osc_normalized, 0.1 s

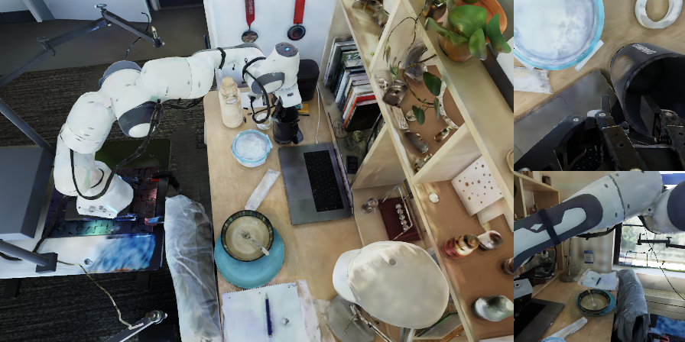R 689 210 211, 0 0 -100, 50 87 0, 35. Camera 543 -564 1273, 3 46 -89, 100 -7 0

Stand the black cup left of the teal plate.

[0.003, 0.000, -0.001, 0.000, 0.000, 0.000, 0.19]
